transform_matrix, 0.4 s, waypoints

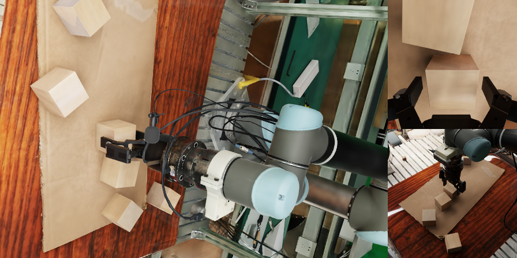R 532 54 47, 0 0 -100, 98 18 1, 87. Camera 1077 -87 622, -81 11 -57, -58 -20 79
matrix: -0.184 0.983 0.004 0.532 0.983 0.184 0.005 0.054 0.004 0.005 -1.000 0.047; gripper: 0.087

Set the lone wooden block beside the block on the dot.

matrix: -0.181 0.984 0.003 0.528 0.984 0.181 0.002 0.063 0.002 0.003 -1.000 0.095
